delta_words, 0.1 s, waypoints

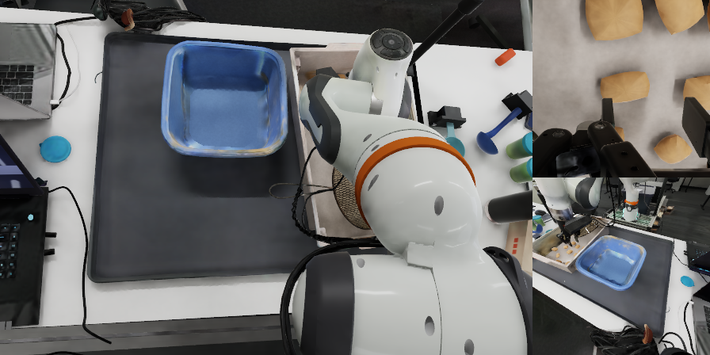R 338 799 346, 16 99 1, 4 -1 100, 49. Camera 855, 15 96 24, 99 -16 0

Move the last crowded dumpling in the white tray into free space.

R left 14 up 2 near 4 tipnear 3 ccw 23 tipleft 2 close 1
